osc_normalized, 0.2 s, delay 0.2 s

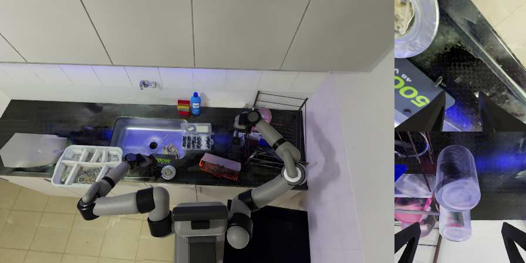R 481 -232 227, 25 -16 -95, 26 96 -10, 89. L 331 290 48, -2 0 -100, -66 75 1, 35. Camera -92 -3 1282, 47 0 -88, -4 -100 -2

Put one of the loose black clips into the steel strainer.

[0.000, 0.000, 0.000, 0.000, 0.000, 0.000, -0.98, 0.014, 0.075, -0.008, 0.002, 0.000, 0.070, 0.19]
